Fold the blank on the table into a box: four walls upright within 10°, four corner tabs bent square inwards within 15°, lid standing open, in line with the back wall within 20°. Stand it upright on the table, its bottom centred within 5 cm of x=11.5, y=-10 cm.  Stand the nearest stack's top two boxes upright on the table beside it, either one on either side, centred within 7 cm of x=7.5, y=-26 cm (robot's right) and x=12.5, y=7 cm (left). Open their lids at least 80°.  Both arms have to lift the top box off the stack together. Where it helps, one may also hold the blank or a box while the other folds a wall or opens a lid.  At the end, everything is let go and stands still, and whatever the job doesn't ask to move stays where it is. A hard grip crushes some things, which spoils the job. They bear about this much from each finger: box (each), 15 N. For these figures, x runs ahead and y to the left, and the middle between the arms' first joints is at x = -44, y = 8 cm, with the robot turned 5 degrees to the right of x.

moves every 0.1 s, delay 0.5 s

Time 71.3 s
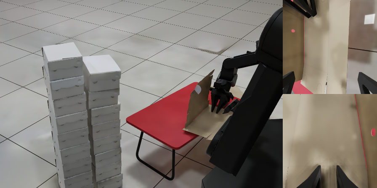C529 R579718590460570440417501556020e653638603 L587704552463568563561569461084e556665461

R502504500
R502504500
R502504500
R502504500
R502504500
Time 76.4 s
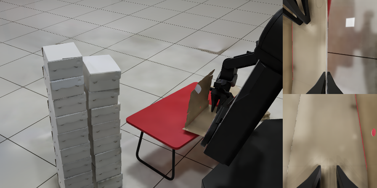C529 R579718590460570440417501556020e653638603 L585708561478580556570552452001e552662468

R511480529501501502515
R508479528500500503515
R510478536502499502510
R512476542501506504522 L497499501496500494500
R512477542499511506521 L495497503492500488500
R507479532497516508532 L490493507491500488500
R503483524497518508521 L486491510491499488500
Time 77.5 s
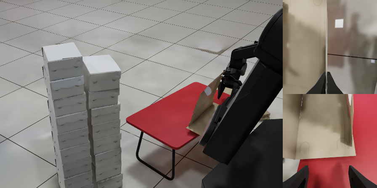C529 R592711607457569442422503562057e662630609 L586708560490587548576538447001e551661469

R489493496499503506505 L482496516494503492500
R487488499500501505500 L475498519497505497500
R485484502500500506500 L481500514498503499500
R485484501500499506500 L485501513499503500500
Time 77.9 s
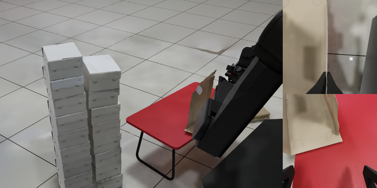C529 R595710613439562450439503579093e671632606 L582706562509593535582513444001e546658473

R488488501501499504500 L491500512500505499500
R487487501501499505500 L489500512499504501500
R490489500500499504500 L489498512500504501500
R493493500 L496500508500503500500
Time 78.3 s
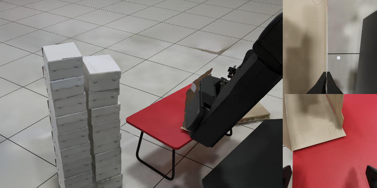C529 R596712613436561454443503582099e674634604 L576705566521594527579500439001e542654479

R496496502 L498503505499502500500
R495496502 L499504505499503500500
R496497501 L497503507500503500500
R498499500 L496502507500503500500
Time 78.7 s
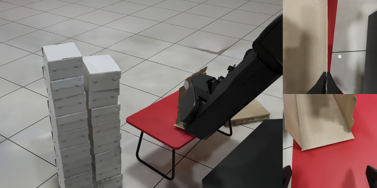C529 R594710612435560453443502582099e674634604 L570705569523594526576499435001e539650483

L496502506499503501500
L499502504
L502501504
L503501502
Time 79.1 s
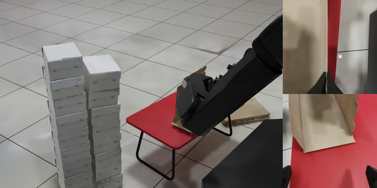C529 R593709613434559453443501582099e674634605 L568706571524594525574499433001e537648485

L503501502
L503501502
L503501502
L503501502
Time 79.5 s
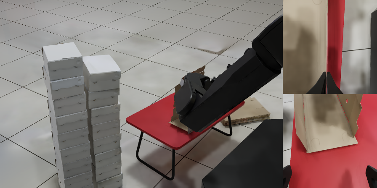C529 R593708612434558453443501582099e673634605 L566706572524594524573499431001e536646487

L502500501
hold
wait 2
R494505493
R488510486
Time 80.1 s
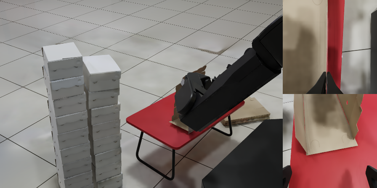C529 R593708612433558453443501582099e673634605 L567706572524594524572499431001e537646488

R484513480
R484511480499502500500
R486509487499504500500
R486507492499504500500
R483503504499504500500
R482502513499503501500
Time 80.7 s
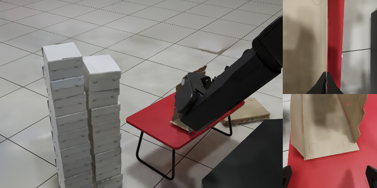C529 R589710610434559453442500582099e671636604 L567706572524594524572499431001e537646488

R483502511500498499500
R483503502501493498500
R489505489500491499495
R497507483499490498495
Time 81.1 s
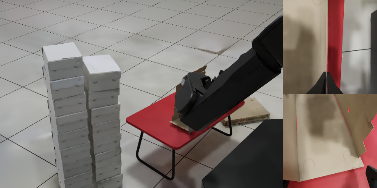C529 R583712606433559456445500583099e669640601 L567706572524594524572499431001e537646488

R504507484500491497492
R504505487501492497492
R502502492500494499492
R500501496500497500492
